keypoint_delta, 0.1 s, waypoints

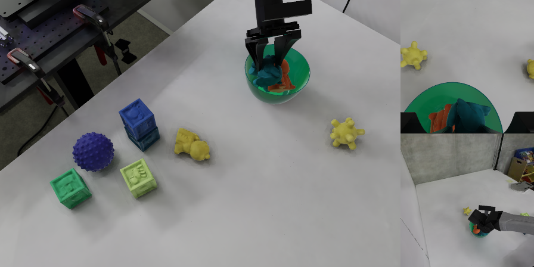R 155 610 487, 14 65 -75, -98 -1 -20, 38. Camera 701, 0 89 46, 100 0 0

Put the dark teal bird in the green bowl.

R498508502525500505481499494
